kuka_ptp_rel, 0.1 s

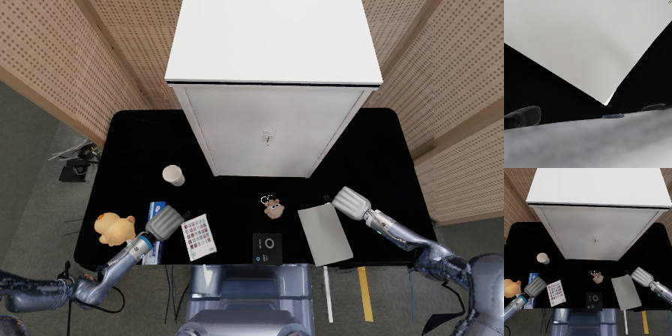R joints 31 -79 -6 -56 -114 60 -6, 369 -357 81, -1 -2 -100, 68 74 -2, 91, tips -12 80 134, -17 156 142, -21 85 84, -35 80 71, -51 87 61. L joints -30 -77 12 -93 82 59 36, 304 255 66, 3 8 -100, 81 -59 -2, 89, tips -17 84 133, -12 158 137, 6 84 83, 22 84 71, 39 90 64. Camera 193 -25 891, 38 0 -93, -1 -100 0

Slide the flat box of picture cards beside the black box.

R: GRIP(95.1)
L: PTP_REL {A1 0.46, A2 -0.81, A3 -0.73, A4 -0.08, A5 -1.50, A6 0.14, A7 0.33}
L: GRIP(95.0)
